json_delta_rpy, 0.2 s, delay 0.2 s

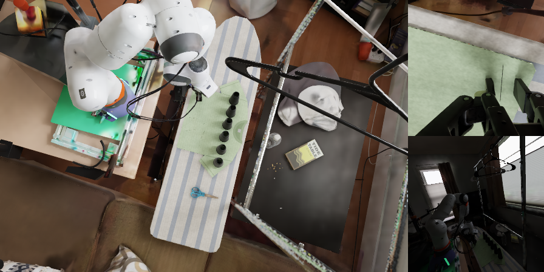R 288 186 148, 0 0 -100, -30 95 0, 26. Camera 435 -202 1425, -5 15 -99, 95 30 0

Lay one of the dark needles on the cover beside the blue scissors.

{"arm": {"position": {"x": 0.0, "y": 0.1, "z": 0.5}, "grip": 0.28}}
